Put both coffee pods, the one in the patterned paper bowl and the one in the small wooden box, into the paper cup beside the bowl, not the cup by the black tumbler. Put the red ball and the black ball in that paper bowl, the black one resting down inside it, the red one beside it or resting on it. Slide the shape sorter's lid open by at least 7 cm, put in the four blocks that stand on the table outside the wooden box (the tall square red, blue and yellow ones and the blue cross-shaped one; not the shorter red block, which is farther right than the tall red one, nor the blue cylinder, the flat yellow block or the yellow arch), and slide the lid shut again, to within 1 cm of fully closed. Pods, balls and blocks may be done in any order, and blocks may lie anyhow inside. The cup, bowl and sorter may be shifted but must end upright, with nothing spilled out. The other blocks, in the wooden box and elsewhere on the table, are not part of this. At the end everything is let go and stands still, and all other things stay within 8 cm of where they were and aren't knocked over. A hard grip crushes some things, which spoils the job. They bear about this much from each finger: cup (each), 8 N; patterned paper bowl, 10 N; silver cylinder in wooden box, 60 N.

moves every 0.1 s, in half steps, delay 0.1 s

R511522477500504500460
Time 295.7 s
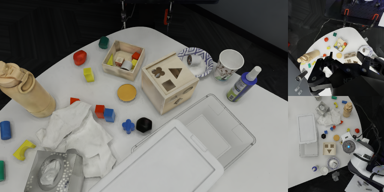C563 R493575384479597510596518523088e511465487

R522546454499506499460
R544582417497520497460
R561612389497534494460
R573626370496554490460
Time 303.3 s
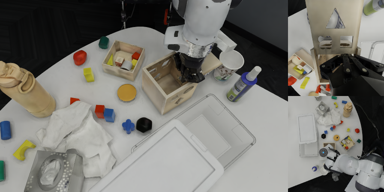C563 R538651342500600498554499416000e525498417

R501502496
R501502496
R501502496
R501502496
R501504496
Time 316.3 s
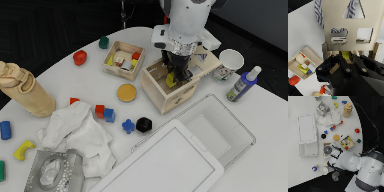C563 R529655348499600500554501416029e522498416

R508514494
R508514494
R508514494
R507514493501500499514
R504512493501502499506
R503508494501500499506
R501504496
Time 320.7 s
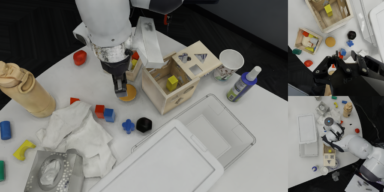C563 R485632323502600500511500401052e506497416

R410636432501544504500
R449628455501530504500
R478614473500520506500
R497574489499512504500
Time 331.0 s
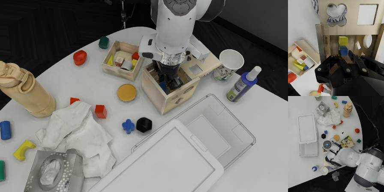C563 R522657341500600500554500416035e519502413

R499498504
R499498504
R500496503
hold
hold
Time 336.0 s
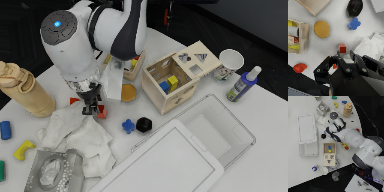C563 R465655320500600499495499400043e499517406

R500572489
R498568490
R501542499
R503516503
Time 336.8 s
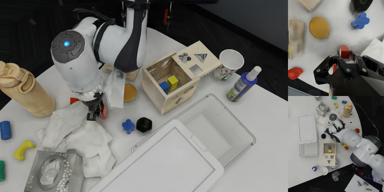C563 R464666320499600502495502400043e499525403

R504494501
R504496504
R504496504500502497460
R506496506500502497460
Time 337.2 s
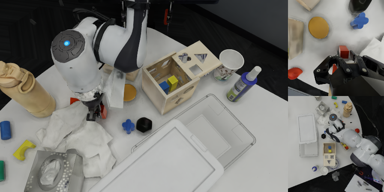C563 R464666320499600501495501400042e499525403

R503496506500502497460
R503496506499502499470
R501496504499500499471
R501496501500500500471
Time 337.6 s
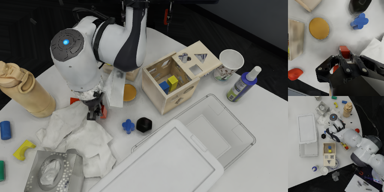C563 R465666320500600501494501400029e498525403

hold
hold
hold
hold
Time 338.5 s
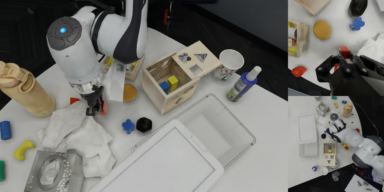C563 R466657321501600499495499400029e499517406

R593358551504422501490
R604386554506398503490
R603410552506384503490
R593426548504376504490
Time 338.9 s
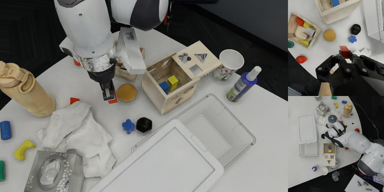C563 R480637324502600498531498405029e503500414

R585434544503372506490
R585440541503372506490
R585442538503372506490
R591446538503372506490
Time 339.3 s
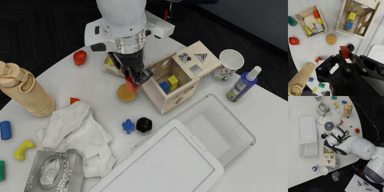C563 R497628329502600499581498442029e506490422

R597448538503372506490
R612458540501372504490
R625468541501372504490
R611496535501384504490
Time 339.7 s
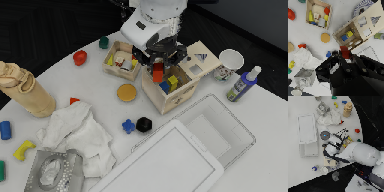C563 R516621334502600500600498503029e508485427

R589522526500396506490
R545542497500430506490
R512554467499458504490
R490542462499478504490
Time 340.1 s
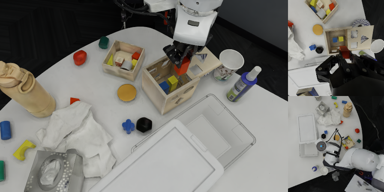C563 R532623340502600502588497548029e511484429

R483526463496488504490
R480514466496492504490
R481506468496494504490
R481506468496496504490
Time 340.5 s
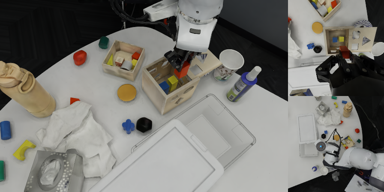C563 R532626339502600502585497552029e511486426

R483506469496496504490
R483506469496496504490
R483506469496496504490
R487506473
R491508480
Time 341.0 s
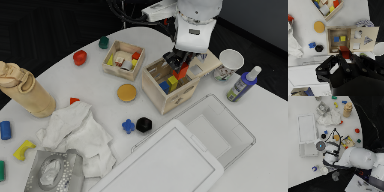C563 R531626337501600501585499553029e510486426

R497508489
R500506494
hold
hold
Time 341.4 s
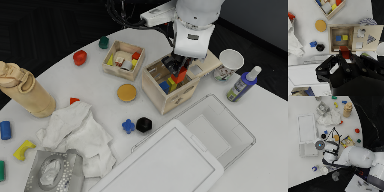C563 R530627335500600501584500554029e510487424

R501496501
R501496504
R501496504
R501496504
R501496504
R501496504
R501496504
R501496504
R496522518
R491550533
R493576516
R497596492
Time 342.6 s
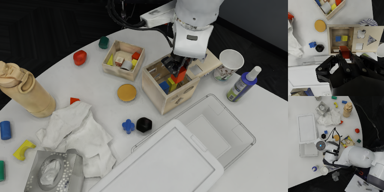C563 R530630337500600500584500554029e510488423

R500604480
R503606477
R503604477
R501600479
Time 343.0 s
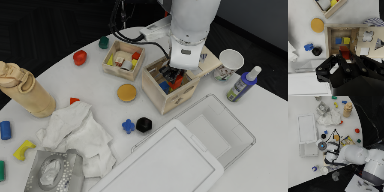C563 R529642337501600501583499555029e510495418

R500582483
R498564484
R498540493
R497522497
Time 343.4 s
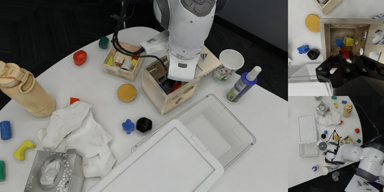C563 R529653337501600501583499556029e511502412

R497512497
R497508497
R497508497
R497508497
R497510497
R497510497
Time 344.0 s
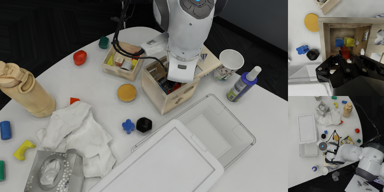C563 R529654337501600501583499555029e511503412

R499508499499502501514
R499508499500502500506
R499506499500502500506
R499504499
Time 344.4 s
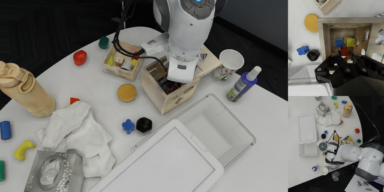C563 R529655337500600501584500554035e511503412

hold
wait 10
R499464513
R499428524
R499384524
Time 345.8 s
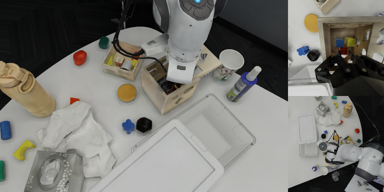C563 R529654336500600500584500554034e511502412

R498348528
R495352526
R492372520
R456402485506516497500
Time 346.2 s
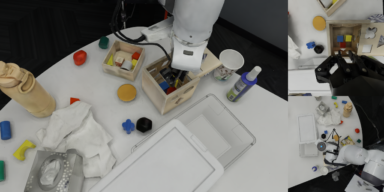C563 R529637334499600498584502554034e511494418

R422424449506530494500
R384458415501562493524
R363486391498588493524
R370530393497610492520
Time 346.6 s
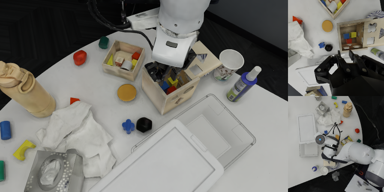C563 R516625325498600497593503537043e508491421

R387566398497622492511
R403612408496626493500
R413644412496628496500
R441660431494618497500
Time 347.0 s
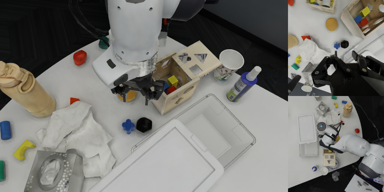C563 R495633312496600495597502476058e505502413

R467666448493608499500
R491636469494578497500
R504604482496552499500
R507552496497528497500
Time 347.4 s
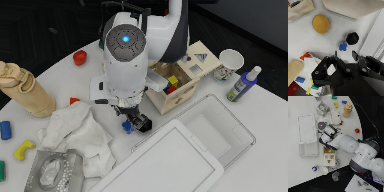C563 R489656307493600496574503432058e507520404

R506514506497516497500
R503494506497510494500
R502488507497508494500
R502490510500506494500
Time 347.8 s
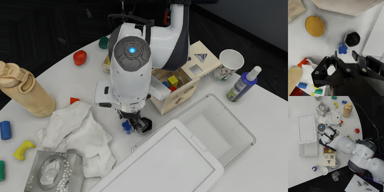C563 R490661306491599495569502427058e509525402

R503490511500506494500
R503492511500506494500
R503492511500506494500
R502492513
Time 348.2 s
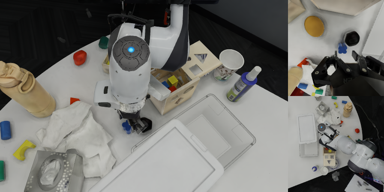C563 R490661306492600494567501426058e509525402

R502492513
R502494510
R502496507
hold
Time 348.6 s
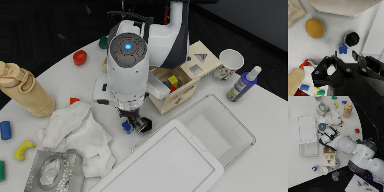C563 R490660307493600494566500424058e509523403

hold
hold
hold
hold
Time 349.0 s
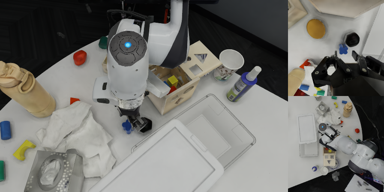C563 R490660308494600495566500425058e509523403

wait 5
R497532483
R494562469
R493574470
R493576476
R493556490
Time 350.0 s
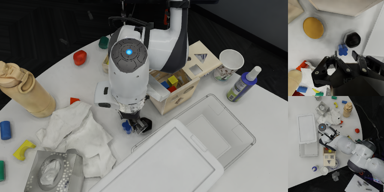C563 R490665307493600495567500426058e509527402

R493532499
R494516497
R496508496
R496506496
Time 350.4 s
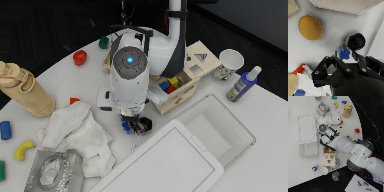C563 R490670307493600495567501426058e509531401

R496506496
R496506496
R496506496
R499506496500500500460
R501506496500498500460
R503506494500498500460
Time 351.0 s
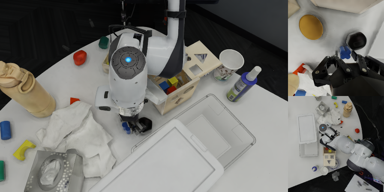C563 R489670307493600495566501425050e508531401

R503504494500498500460
R501502496500498500464
R501502499501500499465
R501502501501500499465
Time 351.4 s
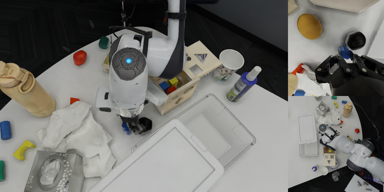C563 R490670306493600494567500426036e508532401

R500502503
R499502504
R500502506
R500502506
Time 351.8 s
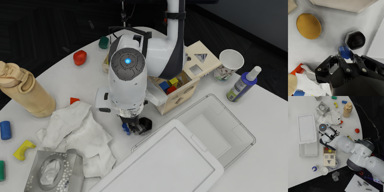C563 R490670306494600494567500425036e508531401

R506466523
R509428539
R519374555
R528322563
R549302584501504501490
R565302608503506503490
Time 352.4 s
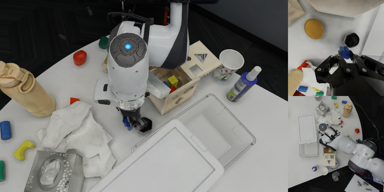C563 R492658308495600493567498426036e509521404

R578328635504512504490
R585354650504516504490
R593382660504518504490
R593400663503518503490
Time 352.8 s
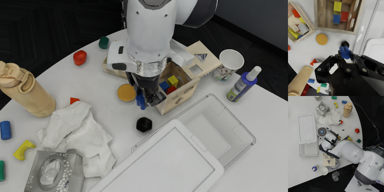C563 R505636319495600494565499424036e516499415

R595424663501518504490
R595442660499520504490
R587474640497518503490
R578500621496516501490
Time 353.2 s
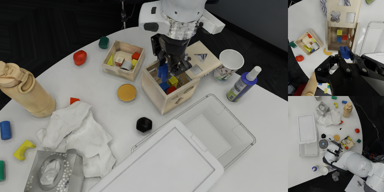C563 R521627338494600498560502420036e522486427

R548526566496512501490
R524542518494510503490
R501524499493508502490
R493508496493508502490
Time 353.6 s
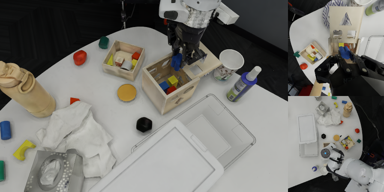C563 R531631348493600498557502418036e526484431

R493494496494508500490
R494488497494506500490
R494486497494506500490
R494488500496506501490
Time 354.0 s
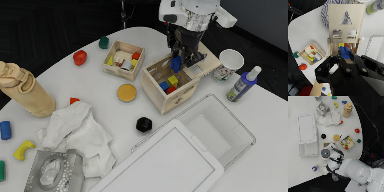C563 R530633347493600497557502418036e527485429

R494488500496506501490
R494488500496506501490
R494488500496506501490
R497490503
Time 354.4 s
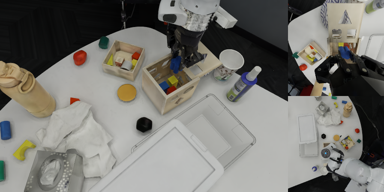C563 R530633347493600497555501417036e527485429

R499490507
R500492508
R500494508
R499498507
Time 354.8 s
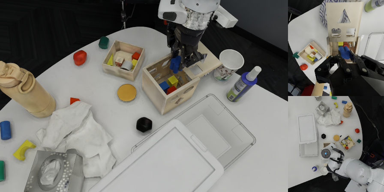C563 R530632346492600496554501416036e527484430

R499500504
hold
hold
hold
